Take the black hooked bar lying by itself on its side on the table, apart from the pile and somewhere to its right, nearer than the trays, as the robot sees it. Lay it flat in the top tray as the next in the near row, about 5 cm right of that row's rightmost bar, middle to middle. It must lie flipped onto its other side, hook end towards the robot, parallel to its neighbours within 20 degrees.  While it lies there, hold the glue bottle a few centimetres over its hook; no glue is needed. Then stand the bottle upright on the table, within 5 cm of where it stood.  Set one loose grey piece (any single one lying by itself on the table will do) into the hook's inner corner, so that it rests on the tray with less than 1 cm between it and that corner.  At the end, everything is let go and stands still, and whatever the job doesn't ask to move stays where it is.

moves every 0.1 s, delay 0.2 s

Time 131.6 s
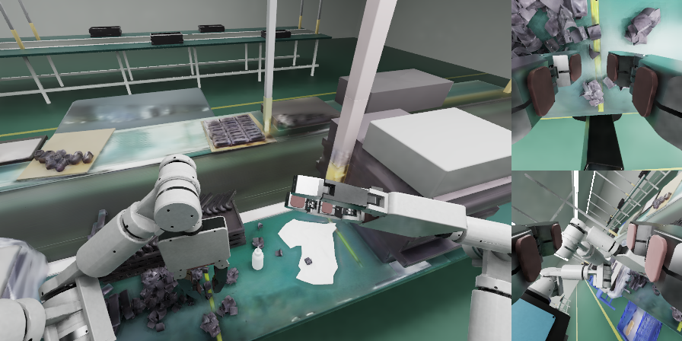C538 R522585342402490520502586551101e605649264 L468681342500600500597500523046e411622311 E500537

L499502500500500500505
L500502500
L500502500
L500502500
L500503500500500501507
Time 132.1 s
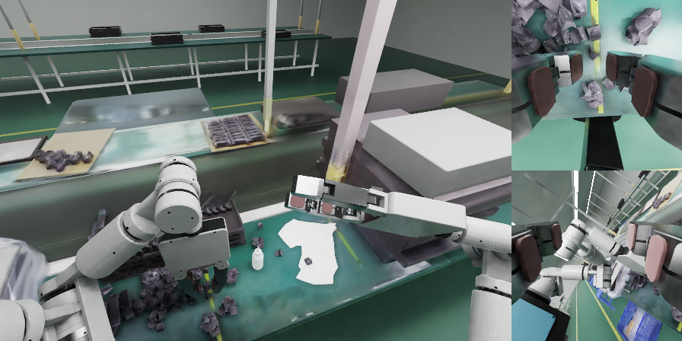C538 R522585342402490520502586551101e605649264 L468683342501600500597499523041e411623310 E500537

L500503500
L500502500e495499502
L500502500e495499501
L499502500
L499501500
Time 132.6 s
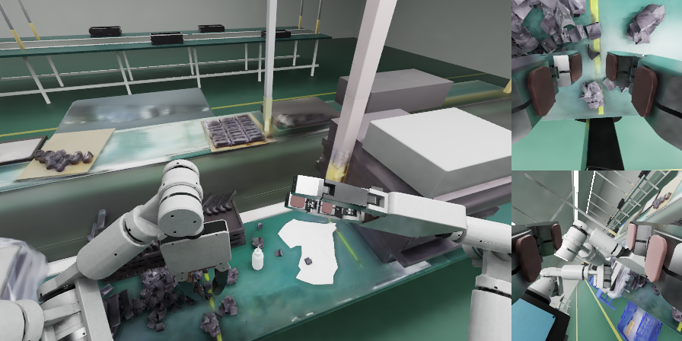C538 R522585342402490520502586551101e605649264 L468684342500600500597500522045e410623310 E500537

hold
L500499500500500500506
hold
hold
hold
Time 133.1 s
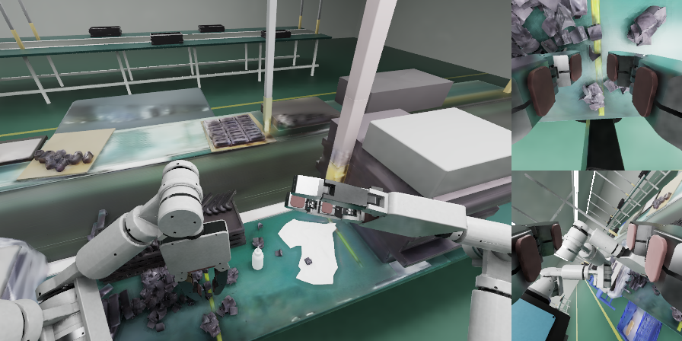C538 R522585342402490520502586551101e605649264 L467685342500600500597500523043e410623311 E500537

L500500500500500500506
hold
hold
L500499500500500500506
hold
